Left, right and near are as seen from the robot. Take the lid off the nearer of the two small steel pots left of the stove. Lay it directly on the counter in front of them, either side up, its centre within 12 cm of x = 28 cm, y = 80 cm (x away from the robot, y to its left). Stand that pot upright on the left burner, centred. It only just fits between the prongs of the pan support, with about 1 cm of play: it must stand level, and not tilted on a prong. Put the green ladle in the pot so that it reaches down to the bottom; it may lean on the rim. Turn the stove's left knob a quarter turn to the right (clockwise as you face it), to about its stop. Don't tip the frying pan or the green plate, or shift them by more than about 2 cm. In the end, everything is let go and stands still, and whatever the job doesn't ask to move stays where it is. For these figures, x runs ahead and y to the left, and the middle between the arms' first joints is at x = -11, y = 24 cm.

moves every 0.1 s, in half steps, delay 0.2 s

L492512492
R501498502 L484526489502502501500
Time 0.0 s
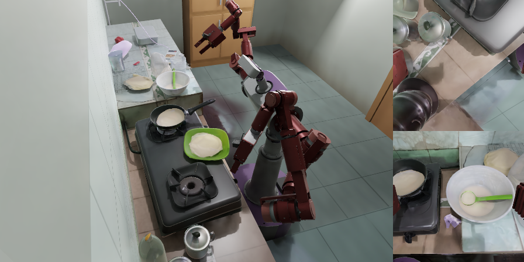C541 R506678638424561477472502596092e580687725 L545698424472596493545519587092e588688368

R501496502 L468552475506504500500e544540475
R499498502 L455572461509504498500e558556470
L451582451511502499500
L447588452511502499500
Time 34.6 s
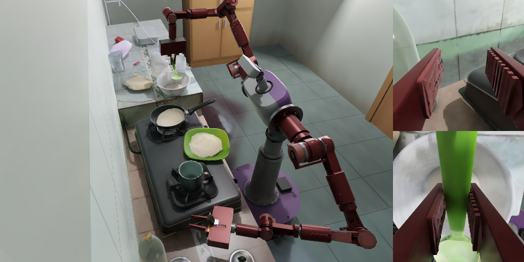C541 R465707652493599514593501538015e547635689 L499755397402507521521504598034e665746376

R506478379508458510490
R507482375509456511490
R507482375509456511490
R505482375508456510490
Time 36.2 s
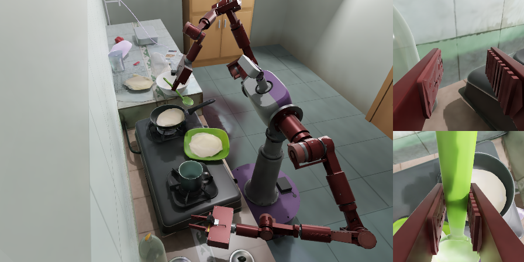C541 R474694547451586488487506599015e537620643 L499755397402507521521504598034e665746376

R524504374495458511490
R524506374495458511490
R526508374493458511490
R528508375491458510490
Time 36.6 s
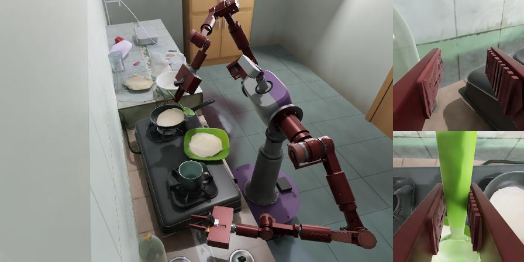C541 R478694520450581469455507589015e532622633 L499755397402507521521504598034e665746376

R528508375491456510490
R528508375492456508490
R528508375492458508490
R528510375491458510490
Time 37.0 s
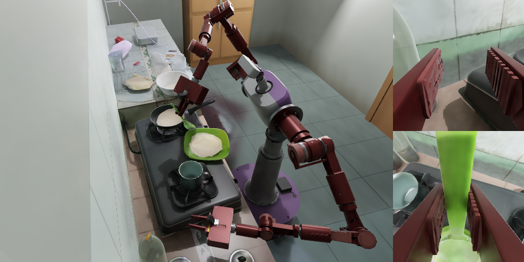C541 R484695493458575448428508569015e524628622 L499755397402507521521504598034e665746376

R529510373491458510490
R530510375492458508490
R531512380492460508490
R528512381492462508490
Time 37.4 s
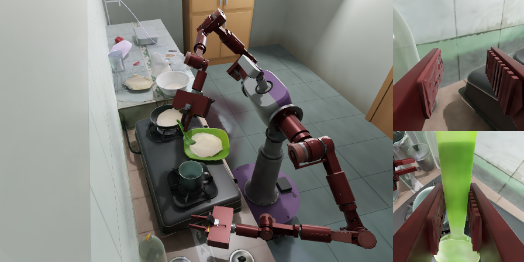C541 R490696466472568432409504542015e515639608 L499755397402507521521504598034e665746376

R524514405495470505490
R520520429496480501490
R512520458498490501490
R508520479
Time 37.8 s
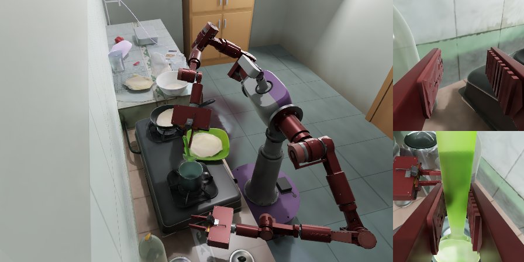C541 R494699446485563424402501520015e509651596 L499755397402507521521504598034e665746376

R502512492
R501504498
hold
hold
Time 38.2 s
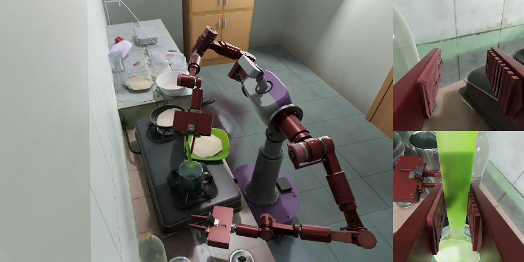C541 R496701443486563424402500519015e509654592 L499755397402507521521504598034e665746376

hold
R499514502
R501530502
R503548503502500499490
R503560503
R503564503504502499490
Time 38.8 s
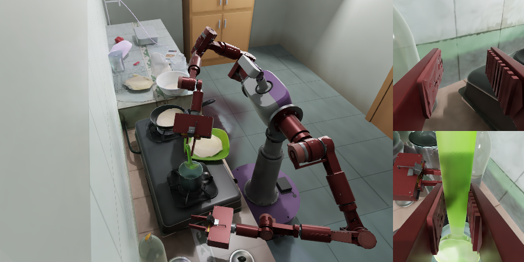C541 R496707443486563424402501519015e508655592 L499755397402507521521504598034e665746376

R503564503508500500490
R502564501511500499490e488534482
R501566498511500497490e487540480
R503560497509500498490
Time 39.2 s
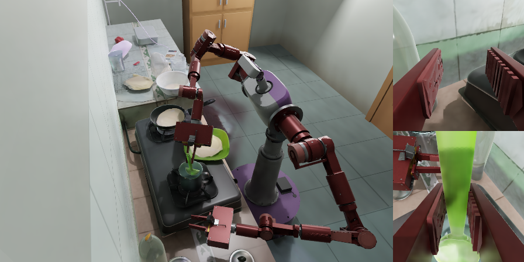C541 R496720444486567427402500519015e507659590 L499755397402507521521504598034e665746376

R502554499509500498490
R500542500
R501532498
R500524500
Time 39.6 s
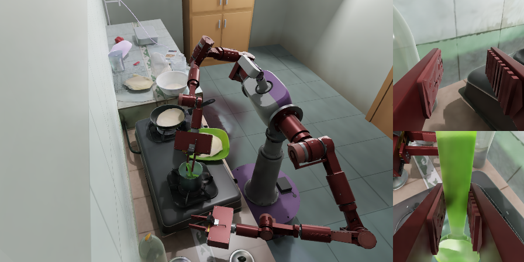C541 R496731443487571431402501520015e505665586 L499755397402507521521504598034e665746376

R502518501e487524501
R500510500e489520501
hold
hold
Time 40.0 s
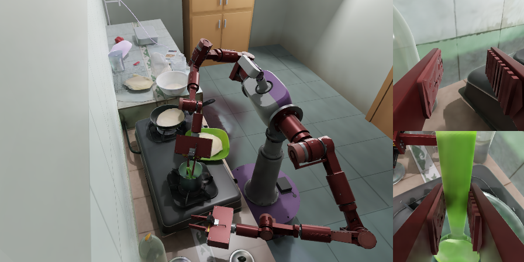C541 R497736443487571431402501519015e504668585 L499755397402507521521504598034e665746376

hold
hold
R500500500500500500524
R500500500500500500524
R500500500500500500510
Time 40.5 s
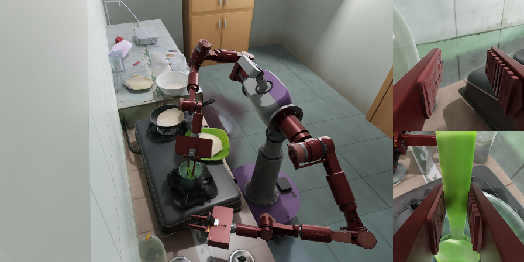C541 R497735443487571431402501519028e504669585 L499755397402507521521504598034e665746376

hold
hold
hold
R501490511 L513502499505500504500
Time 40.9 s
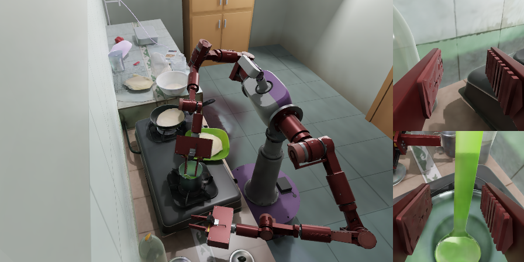C541 R497735443487571431402501519039e504668586 L499755397402507521521504598034e666746377

R503478519 L525504499509500506500
R506464533 L554510498517498515500
R507454543 L580514497523494523500
R507448550 L599522502527492524500
R509448550e490470551 L608518507527492524500
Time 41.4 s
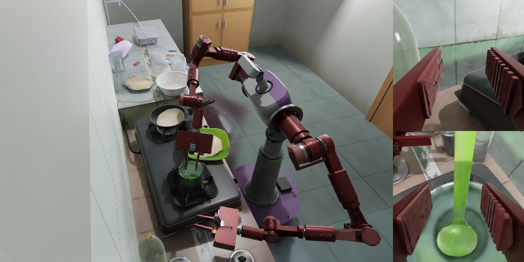C541 R498729449487572431402500519039e503663592 L509756397402493520520496598034e675747383

R509444556e491470556 L612516516525492523500
R508440560 L615512521523490523500
R508438562 L612510529521488522500
R510438563 L610508536517488521500
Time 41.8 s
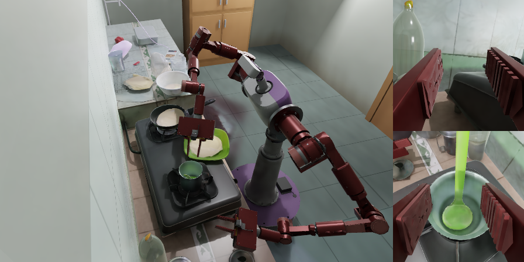C541 R500718461487572432402501519039e502656604 L533759400405472510516481597034e690748398

R510438563 L606508546511486520500
R510440563 L604506551508484517500
R507446556 L597508562505482514500
R508454548 L591510570501482511500e545486601
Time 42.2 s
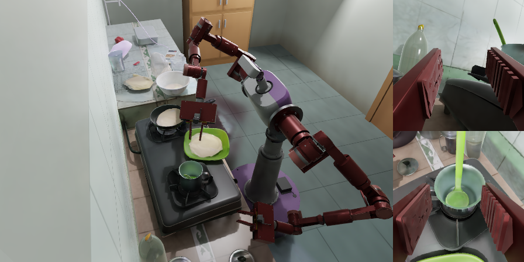C541 R503705475487572432402501519039e503649616 L555759409410457498509475596034e703747416

R506468533 L580514580496482505500
R503480519 L570518585492480500500
R502490509 L553524593489480493500
R499496502 L540530602489480487500
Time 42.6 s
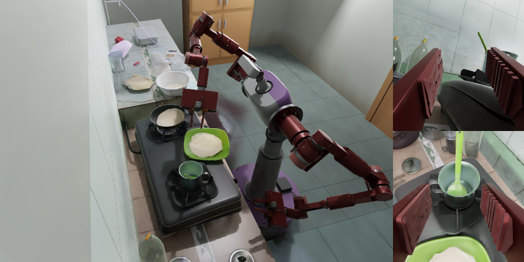C541 R504699482487572431402501519039e504646624 L572761426413452487497479598034e711743436

L523536604489482480500
L511540605488484474500
L494546604492486469500
L485550602495488465500
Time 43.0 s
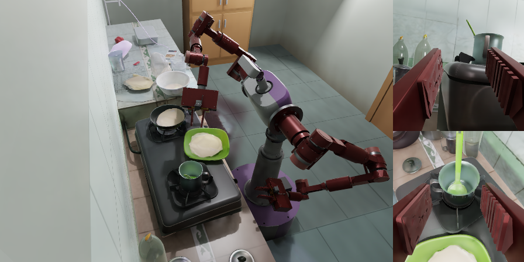C541 R504698482487572431402501519039e504646625 L578769448410462479482490598034e714737457

L477550593499490465500
L470552587503492466500
L472544571504494470500
L476534558504496476500
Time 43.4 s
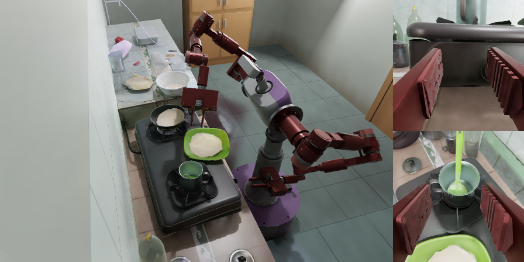C541 R504698482487572431402501519039e504646625 L573780469405487473473498596034e713730477

L484522537504496485500e492494521
L490514522503498490500e498504499
L495506509
hold
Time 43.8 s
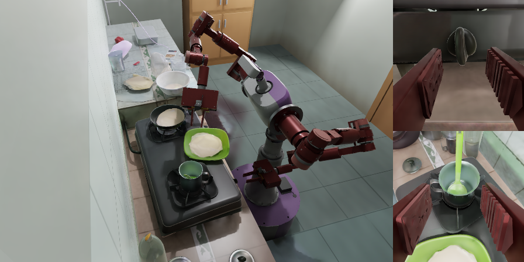C541 R504698482487572431402501519039e504646625 L570785478404500471471500596034e711726486

hold
hold
L484500491504500501500
L471500484508500502500
L461498477510500503500
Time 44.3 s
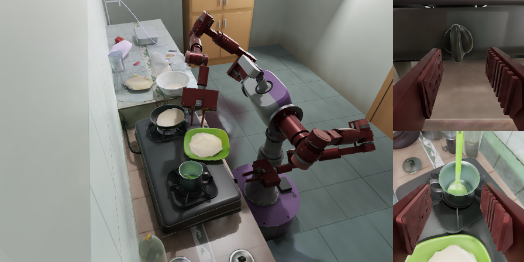C541 R504698482487572431402501519039e504646625 L568786478404500472472499596034e711728486

L457498476508500502500e491544489
L461498483e491544487
L467498491
L475500493
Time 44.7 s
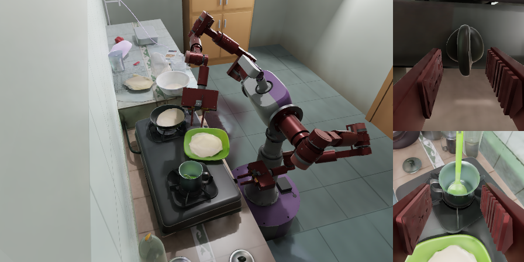C541 R504698482487572431402501519039e504646625 L560786474404501471471494596034e709734486

L479500494
L488498497
L497498497e501510490
Le501508488
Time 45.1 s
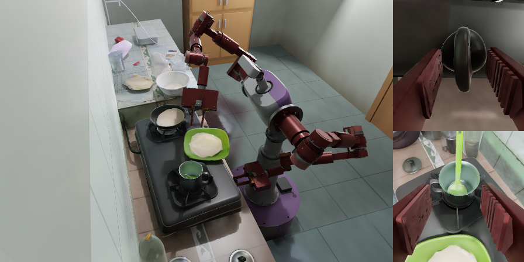C541 R504698482487572431402501519039e504646625 L556785473404500472472494596034e707738486

hold
L500500500502500501495
L500500500502500501495
L500500500500500500493
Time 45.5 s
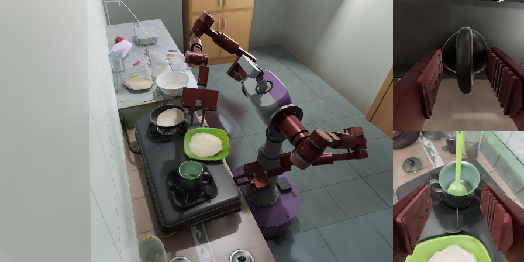C541 R504698482487572431402501519039e504646625 L556786472404501472472494596031e707739485

L500500500500500500493
L500500500500500500493
L500500500500500500493
L500500500500498500493
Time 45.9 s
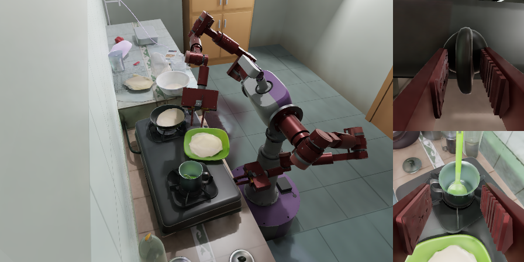C541 R504698482487572431402501519039e504646625 L556786472404501472472493596022e707739485

L500500500500500500493
L500500500500500500493
L500500500500500500494
L500500500500500500495
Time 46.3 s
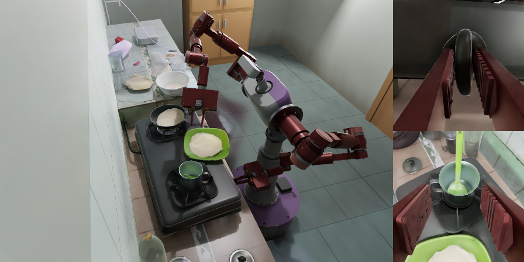C541 R504698482487572431402501519039e504646625 L556785472404501471471493596015e707739486

L500500500500500500495
L500500500477500494507
L500500500454500487500
L500500500437500481500
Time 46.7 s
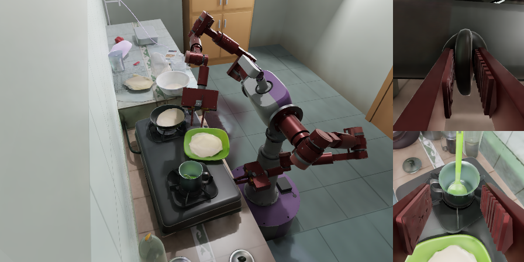C541 R504698482487572431402501519039e504646625 L556785472404500471471501596015e707738487

L500500500426500476500
L500502500422498475500e494488521
L501502498420498474500e494494513
L500500500420500476500
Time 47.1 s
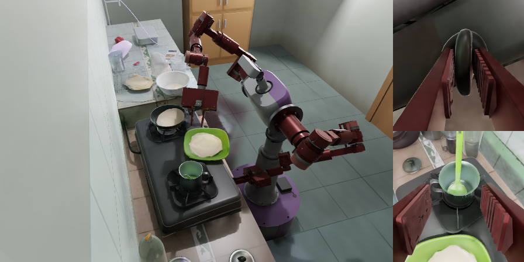C541 R504698482487572431402501519039e504646625 L555785473404500471476555580015e705734494

L500500500420500476500
L501500498428500476500
L501502498434500478500e498494508
L500502500450500484500e505506489
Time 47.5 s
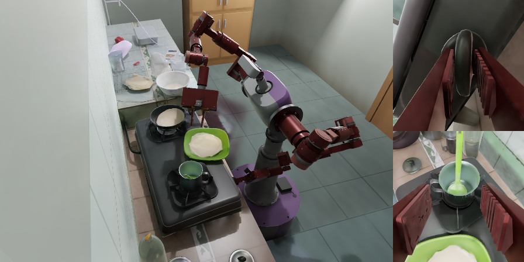C541 R504698482487572431402501519039e504646625 L555785473404500471490594534015e703732499

L502500501467500491500
L502500501477500494500
L500500500485500494500e507506483
L500500500493500496500e510508480
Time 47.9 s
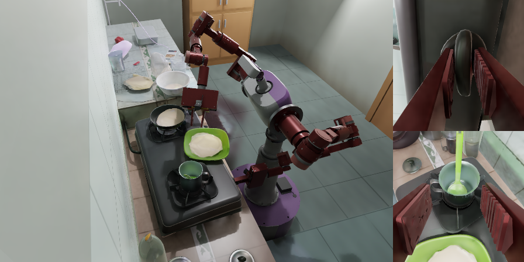C541 R504698482487572431402501519039e504646625 L555785473404499471498600506015e703732500

hold
hold
hold
L500500500498500499525
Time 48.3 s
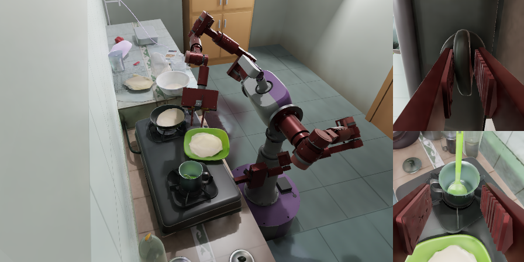C541 R504698482487572431402501519039e504646625 L555785473404500471499600503015e703732498

L500500500498500499525
L500500500500500500508
hold
hold
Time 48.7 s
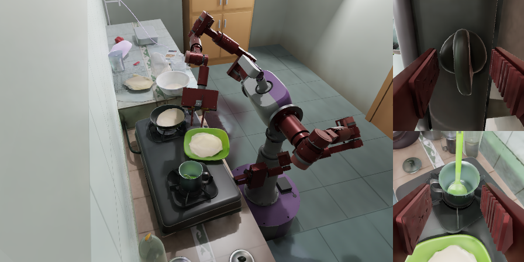C541 R504698482487572431402501519039e504646625 L556785473404500471500600502040e704731498

hold
L519500505
L541500511
L564502517e536468452
L579502522e542462439
L561502519
